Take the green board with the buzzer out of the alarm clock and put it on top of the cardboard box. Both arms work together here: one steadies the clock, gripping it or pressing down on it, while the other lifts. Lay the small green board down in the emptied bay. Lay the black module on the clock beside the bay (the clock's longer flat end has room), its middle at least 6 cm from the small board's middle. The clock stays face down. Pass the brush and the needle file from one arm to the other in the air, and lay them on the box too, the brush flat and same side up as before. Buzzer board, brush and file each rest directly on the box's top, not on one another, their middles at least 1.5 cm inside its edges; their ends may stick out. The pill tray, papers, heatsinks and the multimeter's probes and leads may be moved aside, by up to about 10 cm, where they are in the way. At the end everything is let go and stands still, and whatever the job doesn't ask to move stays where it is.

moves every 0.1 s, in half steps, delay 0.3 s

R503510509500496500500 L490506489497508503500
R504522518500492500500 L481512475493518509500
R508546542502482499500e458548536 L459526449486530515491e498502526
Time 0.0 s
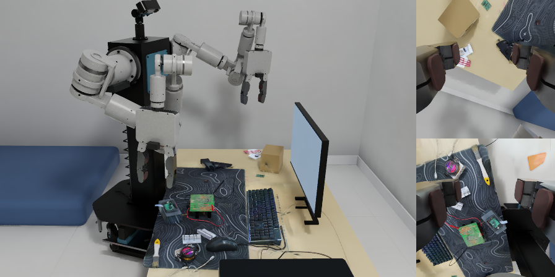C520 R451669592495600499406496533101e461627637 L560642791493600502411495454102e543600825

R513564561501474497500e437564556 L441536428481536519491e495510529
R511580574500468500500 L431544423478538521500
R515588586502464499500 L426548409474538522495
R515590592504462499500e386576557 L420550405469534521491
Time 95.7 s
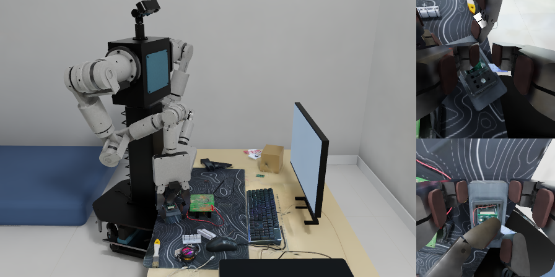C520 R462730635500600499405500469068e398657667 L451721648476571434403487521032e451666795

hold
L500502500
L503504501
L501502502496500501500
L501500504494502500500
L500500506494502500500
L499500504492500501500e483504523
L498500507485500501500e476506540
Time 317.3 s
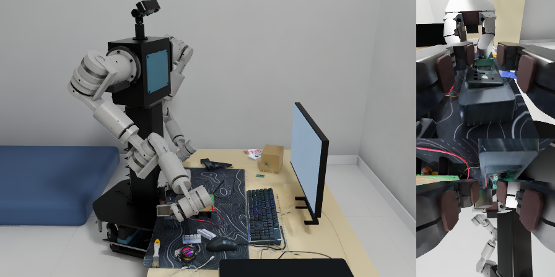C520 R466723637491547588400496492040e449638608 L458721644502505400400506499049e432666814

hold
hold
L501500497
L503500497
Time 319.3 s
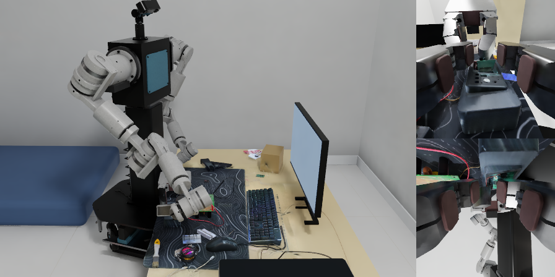C520 R466723637491547588400496492040e449638608 L459721641502504400400506498053e435666813

hold
hold
hold
hold
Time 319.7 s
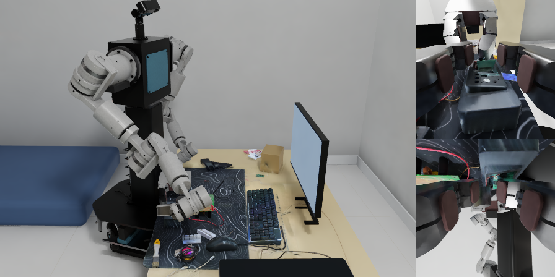C520 R466723637491547588400496492040e449638608 L459721641502504400400506498052e435666813

hold
hold
hold
hold
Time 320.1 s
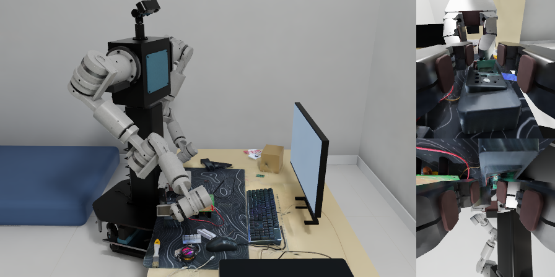C520 R466723637491547588400496492040e449638608 L459721641502504400400506498053e435666813

hold
hold
hold
hold
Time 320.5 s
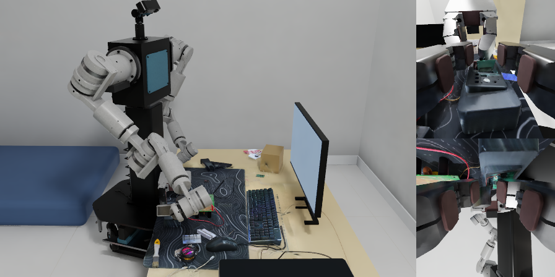C520 R466723637491547588400496492040e449638608 L459721641502504400400506498052e435666813

hold
hold
hold
hold
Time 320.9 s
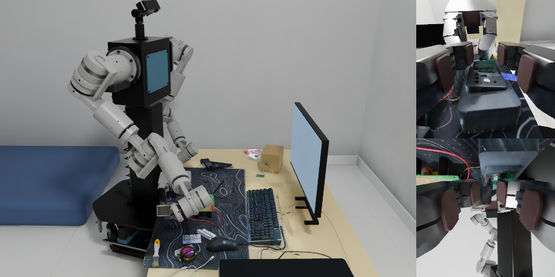C520 R466723637491547588400496492040e449638608 L459721641502504400400506498053e435666813

hold
hold
hold
hold
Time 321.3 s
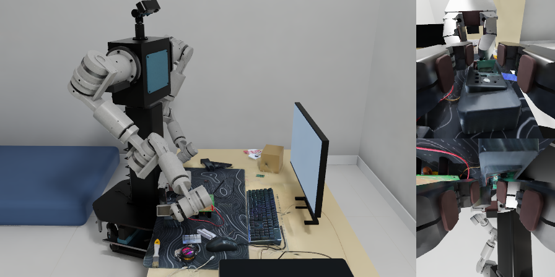C520 R466723637491547588400496492040e449638608 L459721641502504400400506498052e435666813

hold
hold
hold
hold
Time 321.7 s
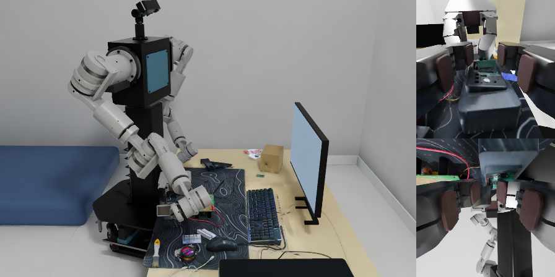C520 R466723637491547588400496492040e449638608 L459721641502504400400506498053e435666813

hold
hold
hold
hold
